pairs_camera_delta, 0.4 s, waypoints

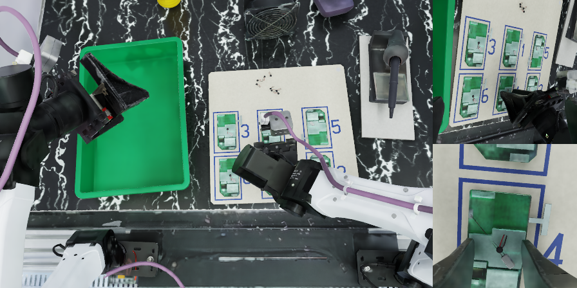R 129 57 836, 1 -29 96, 99 -14 -5, 33. L -156 -70 659, 49 -46 74, 65 -37 -66, 87. Camera 850, -8 -30 -95

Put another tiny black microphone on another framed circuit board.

R: position x=-13 y=-33 z=-49 rotation rx=+3.0 ry=-4.5 rz=+1.5 grip=+1 | L: position x=+0 y=+0 z=+0 rotation rx=+0.1 ry=+0.0 rz=+0.0 grip=+1
